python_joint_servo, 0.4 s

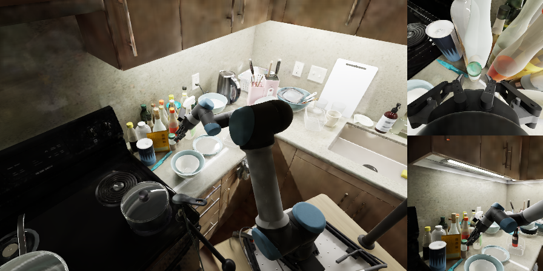R joints -182 -56 91 -146 -57 -56, 730 248 109, 30 54 -79, 87 -49 0, 54. Camera -192 521 920, 69 -33 -65, -43 -90 0
arm.servo_j([-3.169, -0.972, 1.595, -2.543, -0.996, -0.977])
arm.gripper.move(0.054)

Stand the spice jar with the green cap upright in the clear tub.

arm.servo_j([-3.137, -0.890, 1.566, -2.617, -1.010, -0.935])
